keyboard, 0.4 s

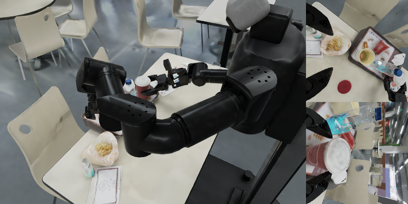R -74 889 1060, -94 33 5, 5 1 100, 92. L -191 746 687, -2 94 34, 100 -1 7, 92. Camera 967, 0 69 73, 100 0 0

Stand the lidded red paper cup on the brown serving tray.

R> d62 r13 s4
